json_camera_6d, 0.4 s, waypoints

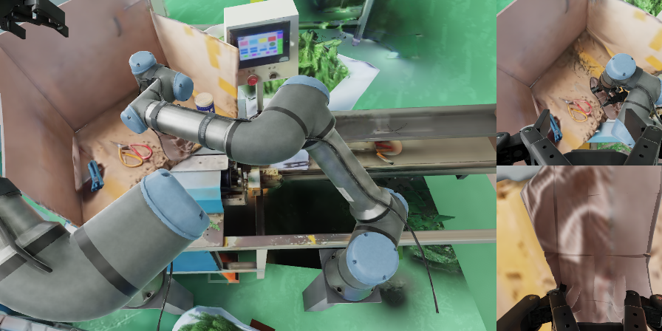R -304 -139 1082, 2 54 84, -89 40 -23, 51. L -429 -279 598, 3 6 100, 100 -3 -3, 87. Camera 860, -2 -53 -85
{"right": {"position": [-0.304, -0.139, 1.082], "rotation": [0.461, 0.742, -0.487, -0.887, 0.398, -0.233], "gripper": 0.051}, "left": {"position": [-0.429, -0.279, 0.598], "rotation": [-0.030, -0.998, 0.058, 0.999, -0.032, -0.029], "gripper": 0.087}}

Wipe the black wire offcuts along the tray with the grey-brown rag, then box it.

{"right": {"position": [-0.291, -0.161, 0.998], "rotation": [0.461, 0.744, -0.484, -0.887, 0.397, -0.236], "gripper": 0.011}, "left": {"position": [-0.429, -0.279, 0.598], "rotation": [-0.030, -0.998, 0.058, 0.999, -0.032, -0.029], "gripper": 0.088}}
